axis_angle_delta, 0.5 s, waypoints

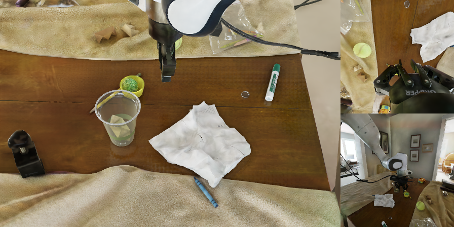R 571 -80 99, 3 1 -100, -41 91 -1, 38. Camera 356 564 785, 19 -60 -78, -95 -30 0

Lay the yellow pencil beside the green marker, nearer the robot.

position: 11.7 3.6 -2.0; rotation: -0.03 0.03 1.00 43.8; gripper: 3.8
